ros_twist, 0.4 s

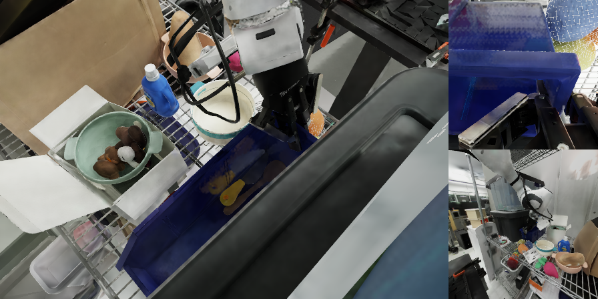R 701 103 116, -2 50 -86, -100 -8 -3, 15. Camera 938 208 546, -28 -35 -89, -76 65 -1

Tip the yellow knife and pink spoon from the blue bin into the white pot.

twist: {linear: {x: 0.005, y: 0.001, z: 0.162}, angular: {x: 0.00, y: -0.04, z: 0.01}}
gripper: {position: 0.000}
